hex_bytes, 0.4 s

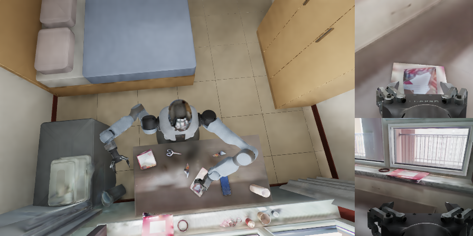R -415 1364 -85, 43 26 -87, -90 -2 -44, 103. L 183 1619 -246, -35 81 -47, -80 1 60, 86. Camera 1634, 0 97 24, 100 0 0

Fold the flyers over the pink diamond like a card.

8008008008008008000007D77F45A97BB7C389932A
